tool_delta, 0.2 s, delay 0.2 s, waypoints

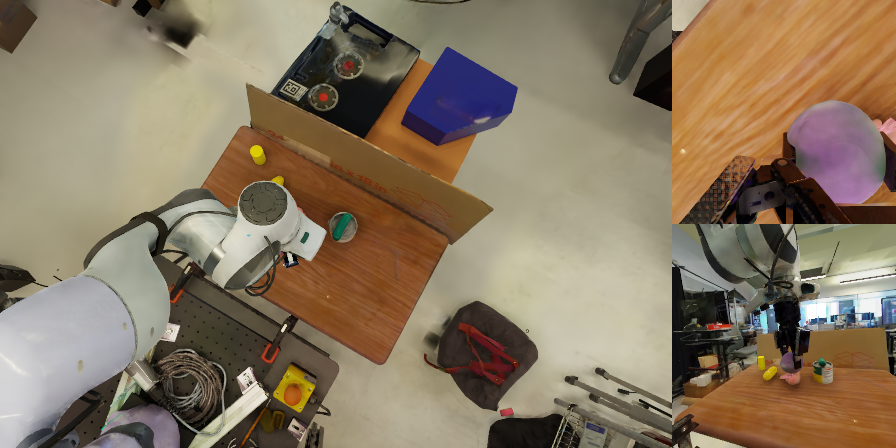R -94 961 131, 0 100 -2, -30 2 95, 54. Camera 1056, 1 98 17, 100 -1 0

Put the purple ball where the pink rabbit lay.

R538507533498500500459
